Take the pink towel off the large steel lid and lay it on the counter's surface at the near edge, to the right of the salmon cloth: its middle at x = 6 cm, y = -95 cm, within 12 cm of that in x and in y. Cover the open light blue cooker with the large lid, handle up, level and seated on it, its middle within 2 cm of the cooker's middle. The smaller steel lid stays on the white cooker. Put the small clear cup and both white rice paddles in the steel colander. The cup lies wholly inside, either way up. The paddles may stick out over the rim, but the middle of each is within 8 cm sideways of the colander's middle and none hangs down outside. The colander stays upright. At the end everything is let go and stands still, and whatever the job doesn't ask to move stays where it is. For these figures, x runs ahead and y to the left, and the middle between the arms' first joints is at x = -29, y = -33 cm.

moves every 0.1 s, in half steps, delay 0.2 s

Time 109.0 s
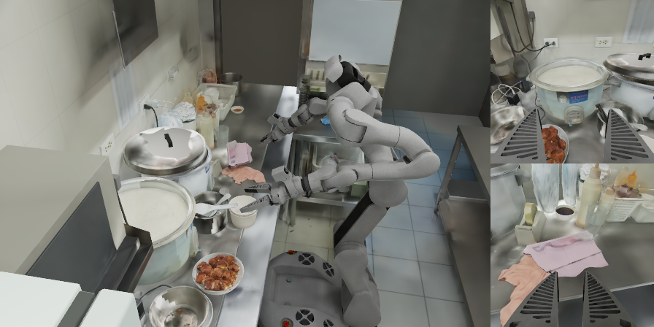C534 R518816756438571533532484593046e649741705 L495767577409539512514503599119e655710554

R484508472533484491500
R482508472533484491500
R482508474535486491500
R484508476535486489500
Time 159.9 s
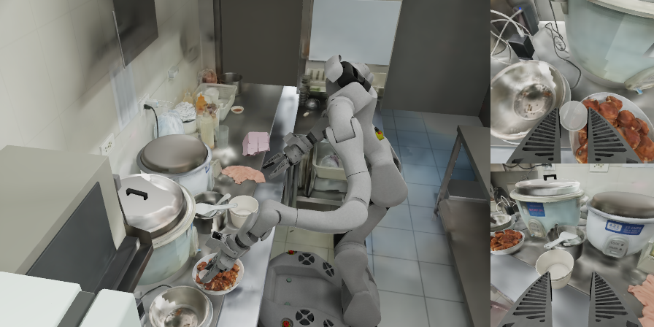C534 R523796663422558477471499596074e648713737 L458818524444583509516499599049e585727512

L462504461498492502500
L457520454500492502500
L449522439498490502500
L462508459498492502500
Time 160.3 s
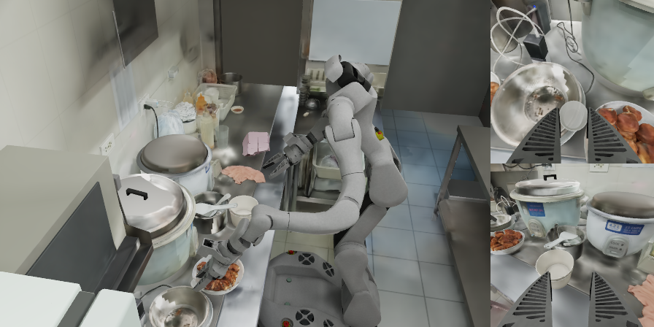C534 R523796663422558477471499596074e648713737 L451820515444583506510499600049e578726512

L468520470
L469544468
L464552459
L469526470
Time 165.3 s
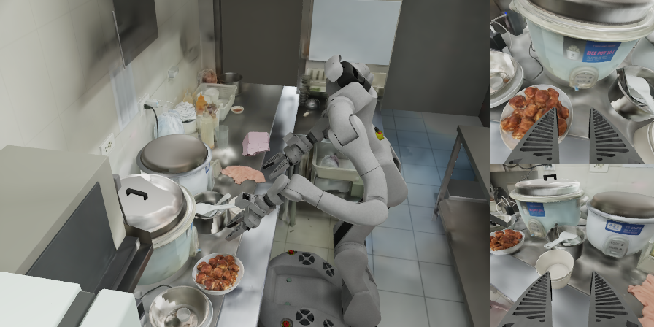C534 R523796663422558477471499596074e648713737 L481805573436576511505489599057e607736522

L524490567505498503500
L512492539
L512492539503498504500
L517492552503498504500
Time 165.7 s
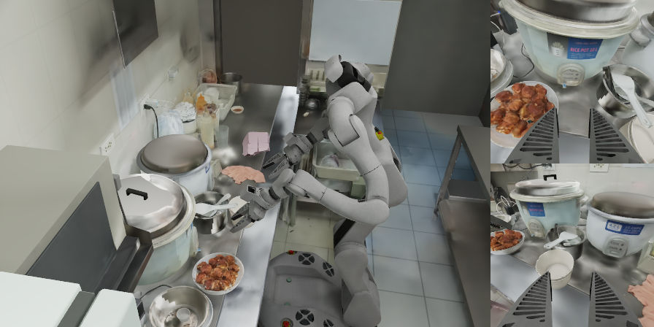C534 R523796663422558477471499596074e648713737 L485804584435575513505487599057e609739526

L524490567505500503500
L512492539e521520537
L510494539503498504500e522524543
L516498558
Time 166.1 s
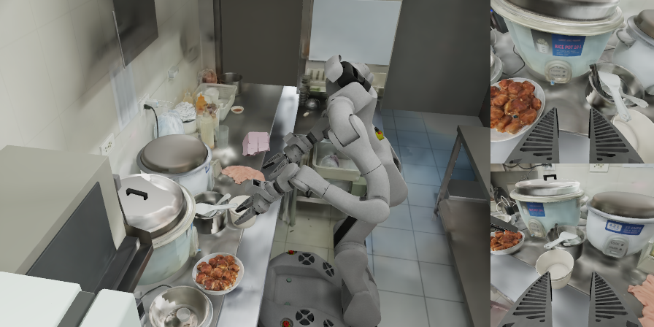C534 R523796663422558477471499596074e648713737 L489803593434574514505486599057e610742530

L520498570505498503500
L506494540503498506500e517514534
L502504540e514518542
L504514560504498501500
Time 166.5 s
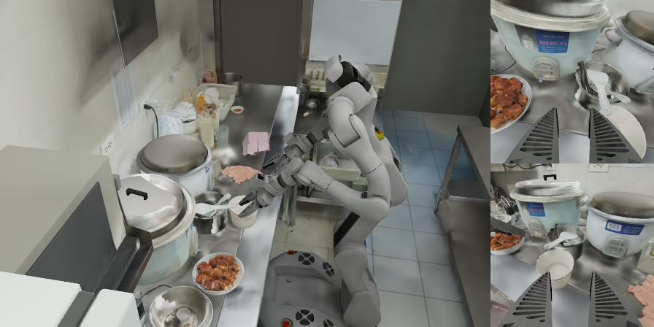C534 R523796663422558477471499596074e648713737 L492802605432572515505485599057e613747538

L501516564
L495508537
L490508530501498504500e507514537
L488512530e512512543
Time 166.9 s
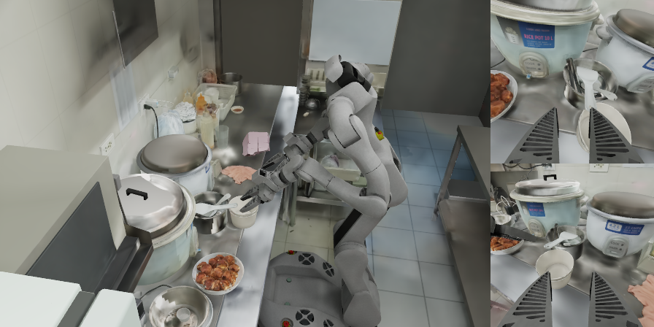C534 R523796663422558477471499596074e648713737 L494805616432571516505483598057e613750546

L495514533
L493510525
L491506520502500502500
L492506513e507504521
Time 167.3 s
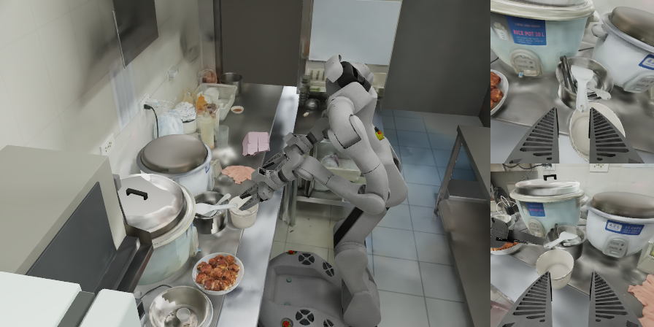C534 R523796663422558477471499596074e648713737 L494808622431571516505483598057e614752551

L493504511e512502525
L500506512
L499506510
L497506510
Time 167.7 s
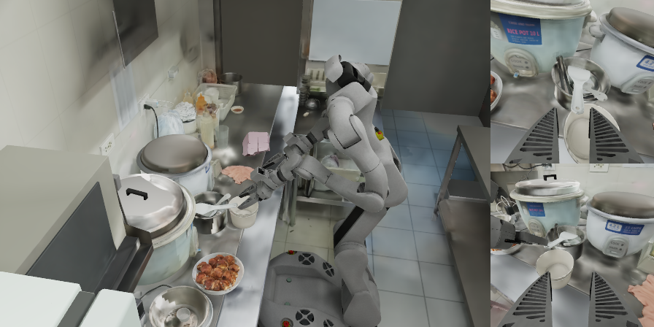C534 R523796663422558477471499596074e648713737 L493809625431570517505481598057e614753555

L495504509
L495502505
L494500501e510498511
L496498499e509498509
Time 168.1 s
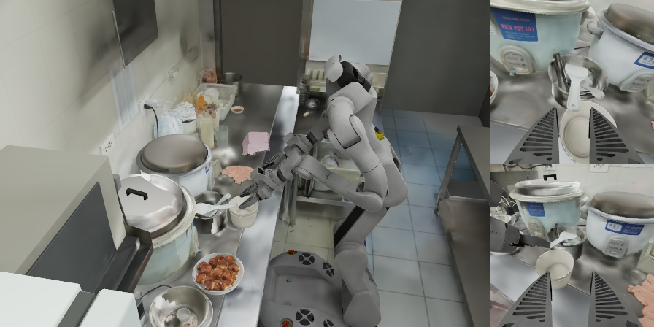C534 R523796663422558477471499596074e648713737 L493810627431571517505481598057e614754557

hold
hold
hold
hold
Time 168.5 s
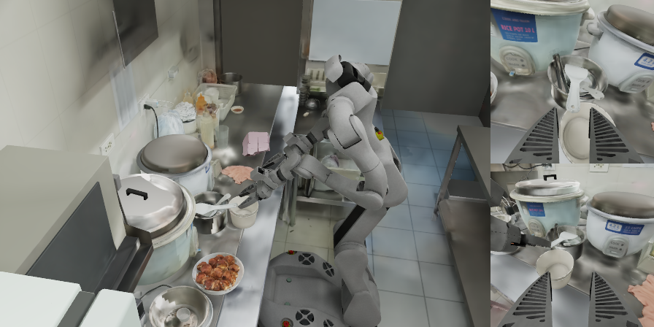C534 R523796663422558477471499596074e648713737 L492810627431570517505481598057e614754558

L476522503
L457542510
L461528510
L467518507
L467522507
L473518506
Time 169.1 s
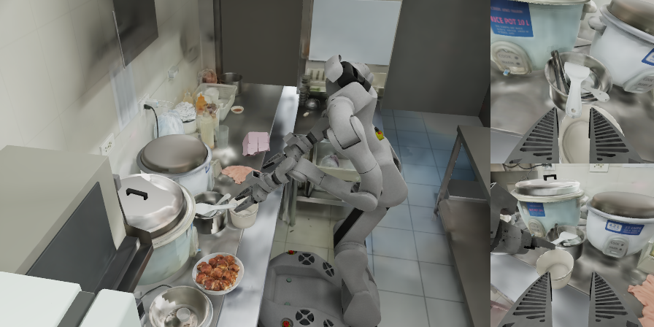C534 R523796663422558477471499596074e648713737 L487817628431571516505482598057e609756559

L478508503
L488502502503498504495
L492498501503498504495
L498500502500500500490
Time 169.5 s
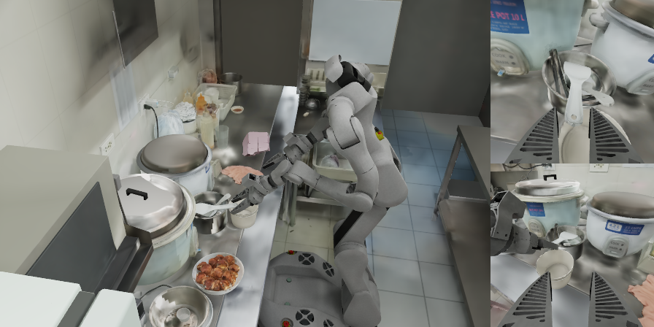C534 R523796663422558477471499596074e648713737 L483819629430570516504481598055e606758560

L500500502500500500490
L500500502500500500490
L500498502500500500490
L500500502500500500490
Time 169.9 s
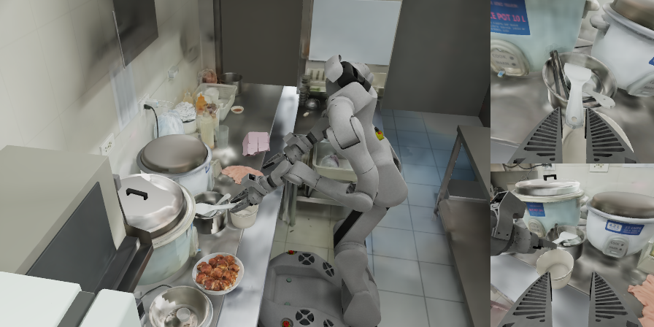C534 R523796663422558477471499596074e648713737 L483819629430570516504481598040e606758560

L500500500500500500490
L500500500500500500490
L500500500500500500495
L500500500500500500495
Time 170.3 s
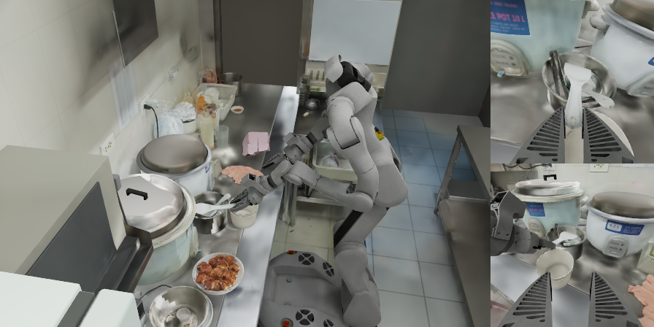C534 R523796663422558477471499596074e648713737 L483819629430570516504481598032e606758560

L500482500500500502495
L500466500500500502505
L506444499501500506500
L510430501501500510500
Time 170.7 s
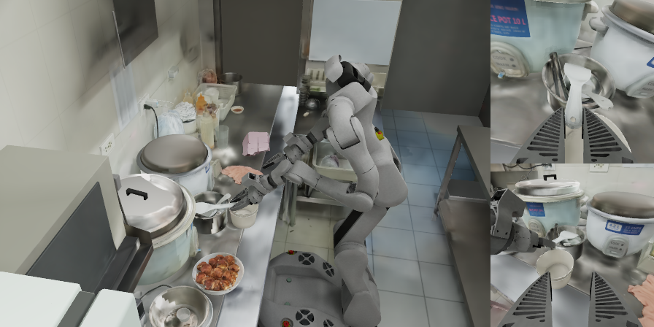C534 R523796663422558477471499596074e648713737 L482816629429569516504482598032e607757560

L524418497503502518500
L533412493503500522500
L525448494502500514500e541476474
L512486496
